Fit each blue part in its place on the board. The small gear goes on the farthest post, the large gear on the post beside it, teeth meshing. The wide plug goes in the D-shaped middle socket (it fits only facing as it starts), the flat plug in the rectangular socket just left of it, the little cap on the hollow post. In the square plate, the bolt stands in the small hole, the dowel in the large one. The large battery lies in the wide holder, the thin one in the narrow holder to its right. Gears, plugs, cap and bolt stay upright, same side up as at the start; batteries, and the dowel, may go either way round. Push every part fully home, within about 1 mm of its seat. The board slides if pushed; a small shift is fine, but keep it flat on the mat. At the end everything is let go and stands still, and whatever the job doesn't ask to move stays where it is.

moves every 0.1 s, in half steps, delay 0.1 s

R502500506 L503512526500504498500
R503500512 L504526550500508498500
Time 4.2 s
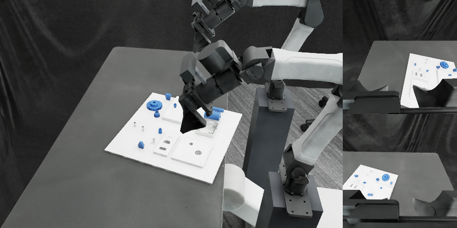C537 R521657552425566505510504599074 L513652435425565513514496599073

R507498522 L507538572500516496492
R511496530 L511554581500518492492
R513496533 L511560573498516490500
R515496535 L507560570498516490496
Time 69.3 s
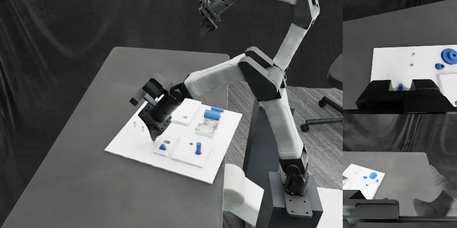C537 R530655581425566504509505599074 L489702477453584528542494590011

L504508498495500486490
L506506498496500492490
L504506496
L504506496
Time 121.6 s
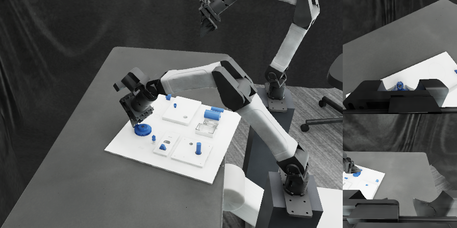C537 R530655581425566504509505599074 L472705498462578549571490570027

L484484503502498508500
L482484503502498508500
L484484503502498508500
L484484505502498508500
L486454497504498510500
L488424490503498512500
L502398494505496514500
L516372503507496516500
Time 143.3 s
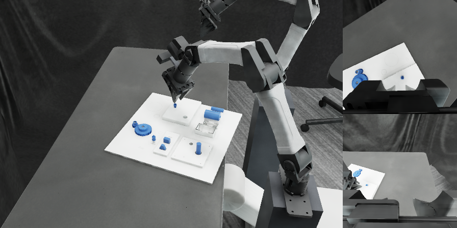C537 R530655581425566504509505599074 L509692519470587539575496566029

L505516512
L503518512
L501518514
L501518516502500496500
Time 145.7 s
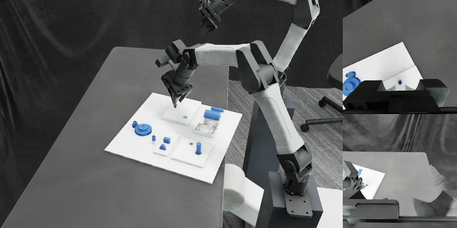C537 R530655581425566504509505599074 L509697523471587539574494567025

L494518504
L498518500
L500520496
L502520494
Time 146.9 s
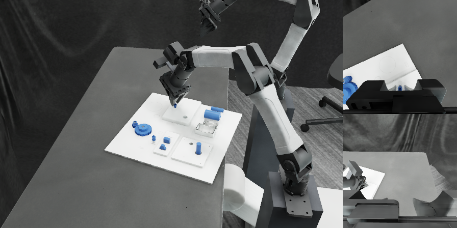C537 R530655581425566504509505599074 L507701525472588539574494567024

L500504496
hold
hold
hold
L500498500500500502476
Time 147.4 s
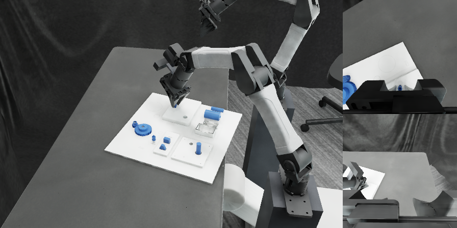C537 R530655581425566504509505599074 L508702524472588538574494567024

L500500500500500500476
L500498500500500500488
L500498500502500500491
L502498500500500500491
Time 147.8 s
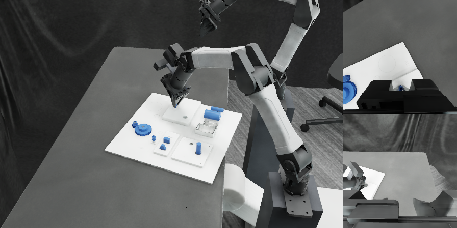C537 R530655581425566504509505599074 L507702524472588538574494567010

L500498500500500500491
L498472504504500502491
L496446506506500504491
L496430504508500508491
L496414504510500510491
L498402490512498510491
L499390478512496510491
L508402450506492506491
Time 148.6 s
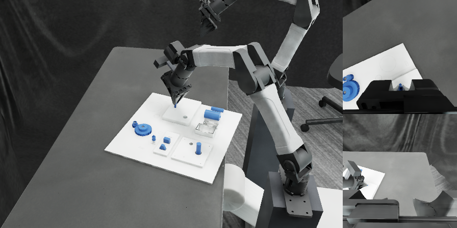C537 R530655581425566504509505599074 L508698524471587539574495567010

L515426427500488500491
L518454415496486496491
L516472403494482494491
L516478401494480494491
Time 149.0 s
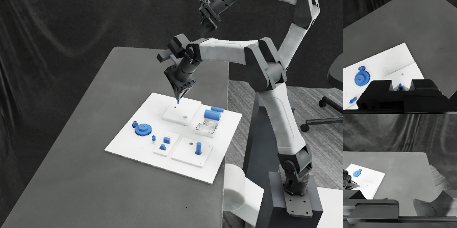C537 R530655581425566504509505599074 L511690516470587539572494569010

L516474407496480496491
L514468409498480498491
L512466410500478500491
L514468411500478500491
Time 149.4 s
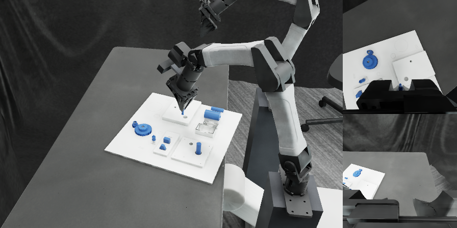C537 R530655581425566504509505599074 L515691501472590532566494575010

L512472410500480500491
L514476411500480500491
L514478415500482500491
L511486422500486502491
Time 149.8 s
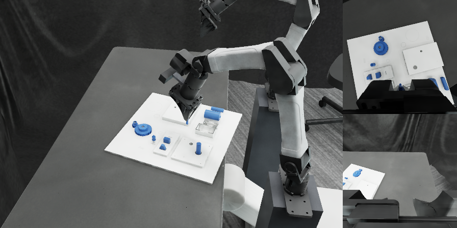C537 R530655581425566504509505599074 L518691487472592527558494581010

L509490436500490502491
L506494448500494502491
L500492460502496504491
L495486472504498506491
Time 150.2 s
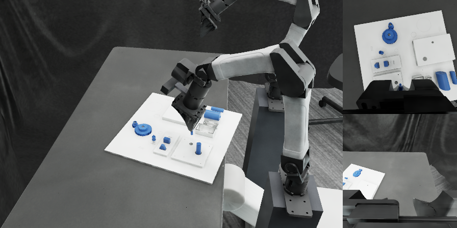C537 R530655581425566504509505599074 L521693476473594523553494585010

L493488484504498508491
L490488496506500508491
L490492500506500508491
L488494499506500508491
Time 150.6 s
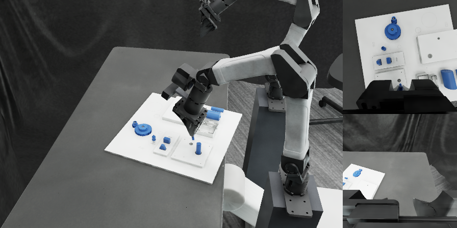C537 R530655581425566504509505599074 L522695473474594522552495585010

L488496499504500506491
L488496499504500506491
L488496499504500506491
L490496498504500504491
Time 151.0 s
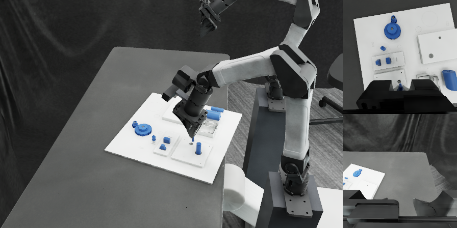C537 R530655581425566504509505599074 L522697473473594522552495585010

L490492498
L490488498
L490488500
L492488500
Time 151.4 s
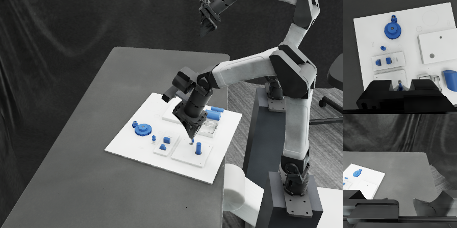C537 R530655581425566504509505599074 L522697473473594522552495585010

L492490500
L492490502
L494490502
L496490504
L496490504
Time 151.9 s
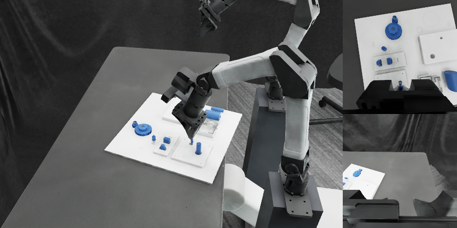C537 R530655581425566504509505599074 L521697473473593523552495585010

L496490502
L496490502
L496490502
L496492502
L498494502
L498496502
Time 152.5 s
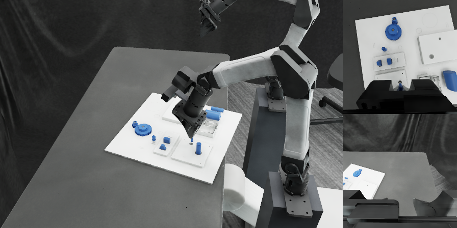C537 R530655581425566504509505599074 L521697473472593524552494585010

hold
hold
hold
hold
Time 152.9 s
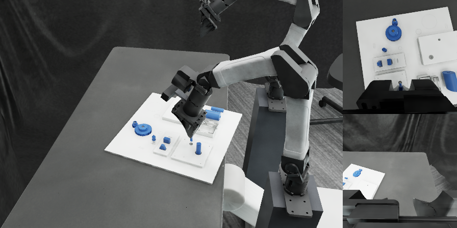C537 R530655581425566504509505599074 L521696473471593524552494585010

hold
L500506500
L500510498498502498491
L500514498
L502518498496502496491
L502522498496500496491
L504524498494500494491
L504526496494500494491
L504528496494500494491
L504528496494500494491
L504528496494500494491
L504528496494500494491
L504528496494500494491
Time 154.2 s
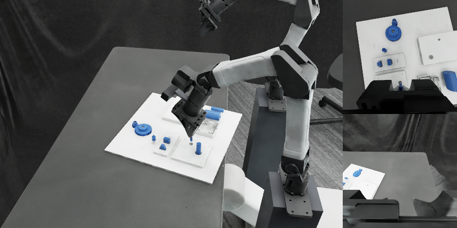C537 R530655581425566504509505599074 L521696473472593524553494585010

L504524498494500494491
L504514498
L502504500
hold
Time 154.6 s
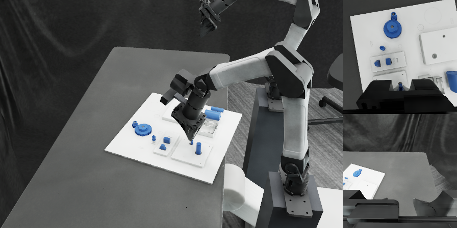C537 R530655581425566504509505599074 L521700473474594522553494585010

hold
L498502498
L498506498
L496506498500502502491
L496506500
L498508502502498500491
L500510502502494498491
L500510500500500500491
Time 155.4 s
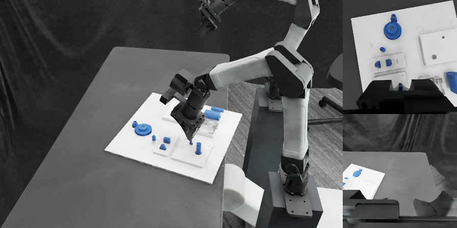C537 R530655581425566504509505599074 L520699473473594523553495585010

L500512498498506502491
L500514498500502502491
L506516500504496502491
L508518496504496504491
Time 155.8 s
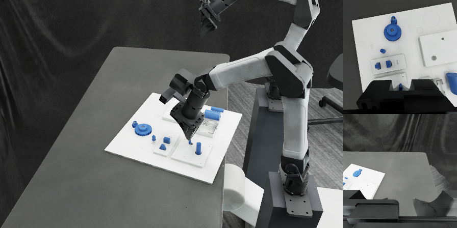C537 R530655581425566504509505599074 L519700474472593523554495584010

L510520494506500506491
L510520492506500508491
L512522495506500508491
L512526493506500508491
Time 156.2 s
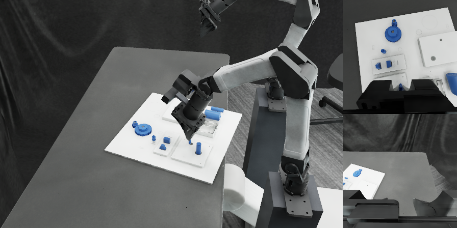C537 R530655581425566504509505599074 L520700474467591526554495584010

L512528493506500508491
L514530493
L514532493
L514532493
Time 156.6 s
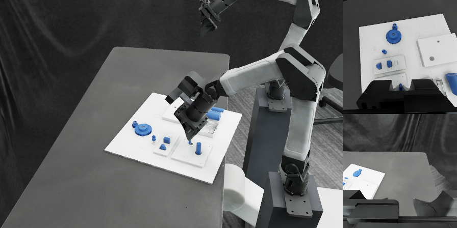C537 R530655581425566504509505599074 L520700473461587530554495584010

L516532491
L518534489498500494491
L521534487496500492491
L523534487496500492491
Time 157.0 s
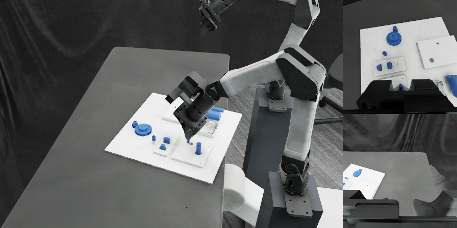C537 R530655581425566504509505599074 L519700474459586531554495584010

L525534485494500490491
L525534485494500490491
L527534485494500490491
L527534485494500490491
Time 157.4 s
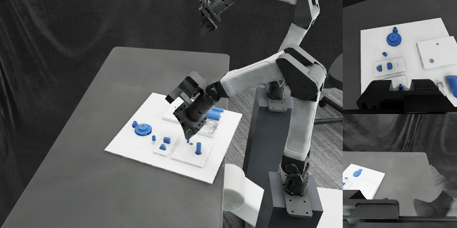C537 R530655581425566504509505599074 L518700474459585532554495584010

L508494494500500498491
L492456506504500506491
L496456502498498498491
L498456502494498490491
L506472494493498488491
L523500485491498484491
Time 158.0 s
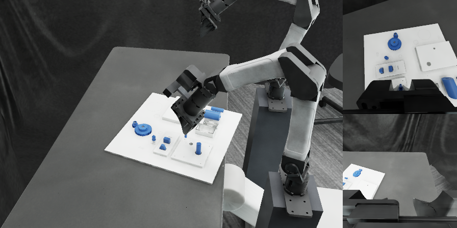C537 R530655581425566504509505599074 L516694476458585532554495584010

L537522476489498478491
L537526476489498478491
L525516483493498484491
L514506489496498490491
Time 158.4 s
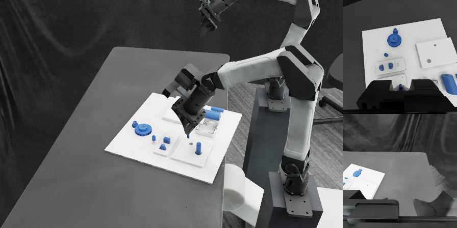C537 R530655581425566504509505599074 L519695474464589528554495584010

L508500494
L504498496
L504498496
hold
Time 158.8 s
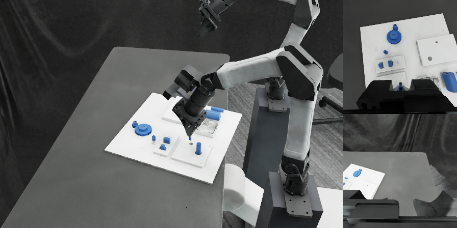C537 R530655581425566504509505599074 L520695473466590527553495584010

hold
hold
hold
hold
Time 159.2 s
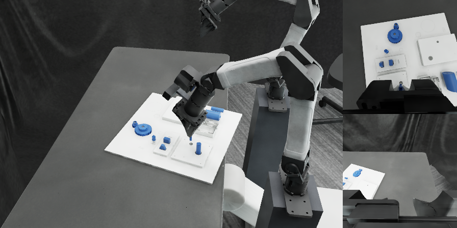C537 R530655581425566504509505599074 L520695472467591526553495585010

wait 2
L500504504500496498491
L500510506502492496491
L502516504500494494491
L504520502498496494491
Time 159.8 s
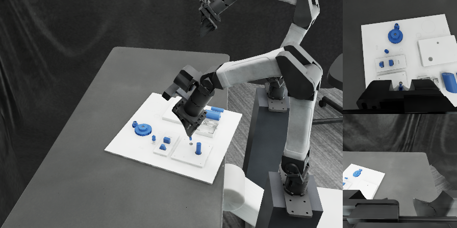C537 R530655581425566504509505599074 L520696473467591526550494586010

L504520500498498494491
L504518500
L504516500498500496491
L502516500
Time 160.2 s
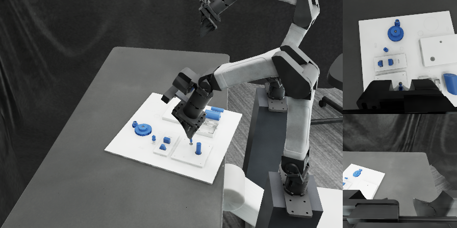C537 R530655581425566504509505599074 L520698473469592525549493587010

L502516500
L502514500498500498491
L502510500
L502510500
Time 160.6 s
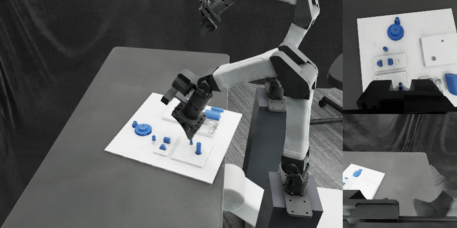C537 R530655581425566504509505599074 L521699473470592524549493587010

L502508500
L502508500
L502508500
L502508500
L502506500
L502506500
L502506498
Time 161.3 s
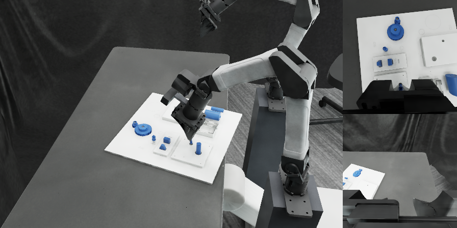C537 R530655581425566504509505599074 L520699473470592524549493587010

L504504496
L504504498
L502502498
hold
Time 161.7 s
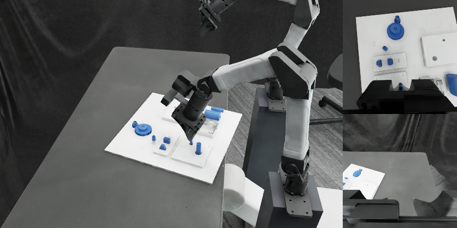C537 R530655581425566504509505599074 L521700473470592524549493587010

hold
L500502500
L500506500
L500506500
L498508500
L500508500
L500508500
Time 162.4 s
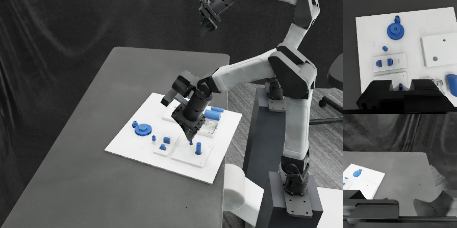C537 R530655581425566504509505599074 L520700473470592524549493587010

L500506500
L498506500
L498504500
L500504500
L500504500
L500504500
L500504500
L500504500
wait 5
L500504500502500502491
L500504500504500506491
L500506498506500510491
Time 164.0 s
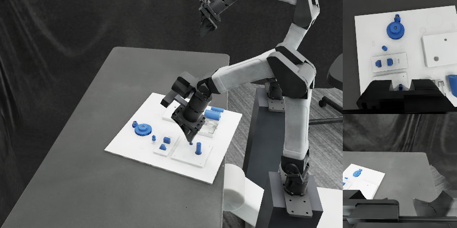C537 R530655581425566504509505599074 L520701473470592524549493587010

L502506498505500512491
L502508498505500512491
L502508498505500512491
L502510498506500510491
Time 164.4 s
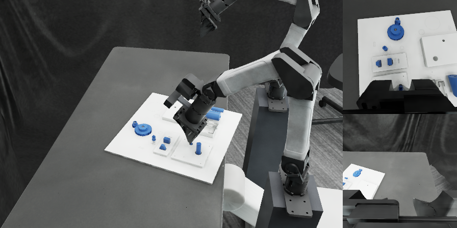C537 R530655581425566504509505599074 L521702473464589528549493587010

L502508496506500510491
L504510496504500506491
L506514496
L506514496
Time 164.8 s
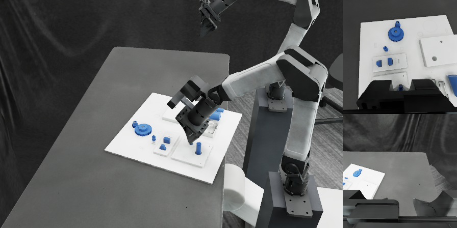C537 R530655581425566504509505599074 L521702473459586531550493586010

L506514496
L506514496
L506514496
L506514496
L506514496
L506514496
L506514496
L502506498498500500491
L500498500
L500500500500500500514
L500500498500500500512
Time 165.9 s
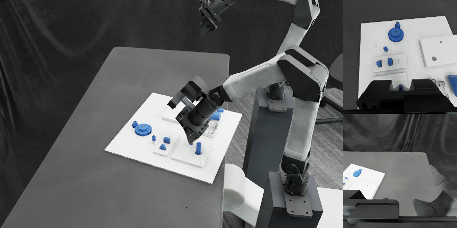C537 R530655581425566504509505599074 L521703473459586531550493586010

L500500498500500500511
L502494498
L500488500
L500488502
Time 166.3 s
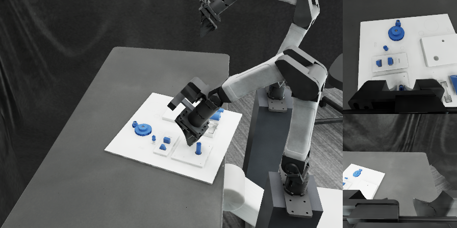C537 R530655581425566504509505599074 L521704472459586530549493587021

L500488502
L504460502502500504500
L506430502506502508500
L518404509506500508500
L521386521506498508500
L532414547502496500500
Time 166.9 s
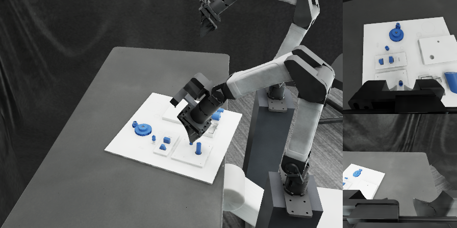C537 R530655581425566504509505599074 L523695473457585532550493586021

L545454562496492492500
L559490563491490482500
L546508538489488482500
L541512536487484481506
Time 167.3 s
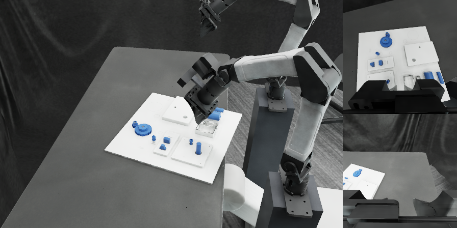C537 R530655581425566504509505599074 L529689484460585533552491585021

L540508542487482481506
L542504558487480481500
L536500550491486486500
L538500546489484484500
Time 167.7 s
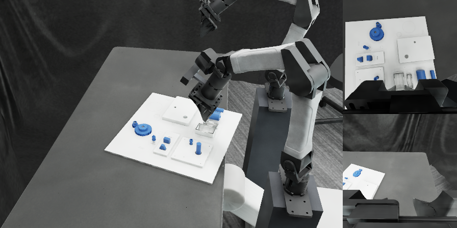C537 R530655581425566504509505599074 L536691493468591526547491588027

L540500546489482484500
L543500560487482481500
L538500548491486486500
L542500546491486486505
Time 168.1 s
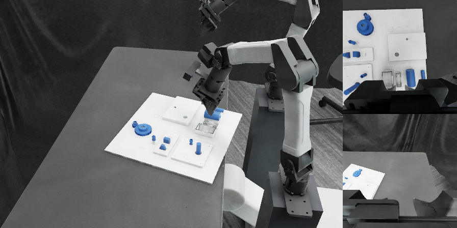C537 R530655581425566504509505599074 L542692502474594521542492590027

L544500544489486484505
L549498560489486484500
L540498548493490488500
L542506542492490490500
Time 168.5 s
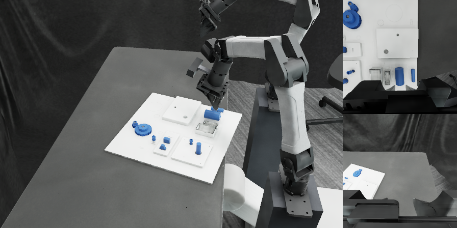C537 R530655581425566504509505599074 L547692512480597516538492592031

L537510536492490490500
L530512543494492492500
L528512541496494494500
L527508531498496494500
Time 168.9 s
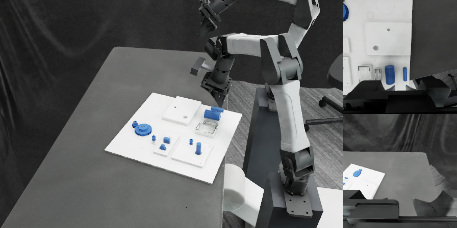C537 R530655581425566504509505599074 L553695519484598512535494594031

L513508519498496496500
L501512512
L496514510
L494516510
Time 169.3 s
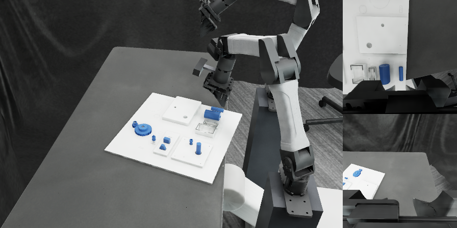C537 R530655581425566504509505599074 L554697521485598511534495594031

L491516512
L491516514
L491518512
L494516510
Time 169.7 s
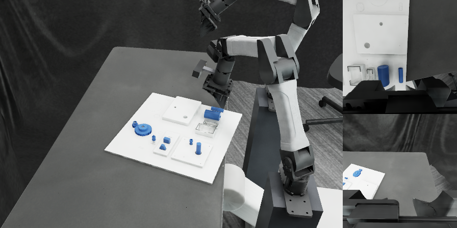C537 R530655581425566504509505599074 L554699521485598510534495594031

L496512508
L498510504
L498510502
L498510502
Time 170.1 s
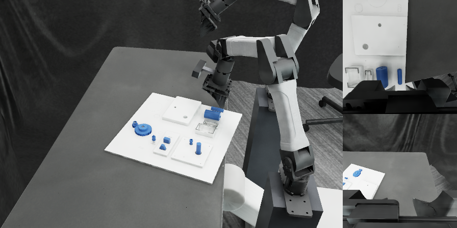C537 R530655581425566504509505599074 L554699522485598511534494594031

L498510502
L498508500
L498504502
hold
hold
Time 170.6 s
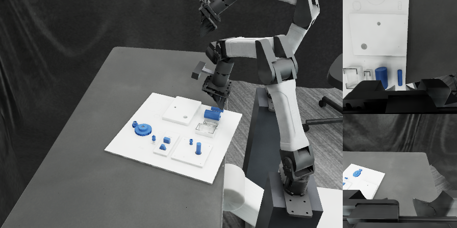C537 R530655581425566504509505599074 L553701522485598510534495594031

hold
L490502504500498500500
L482506505
L478508509
L478504509502498500500
L484500509
L490500510
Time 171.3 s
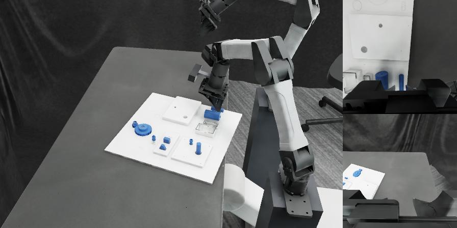C537 R530655581425566504509505599074 L550703522486599509531496595031

L494504510
L494508510
L496506508
L498502506
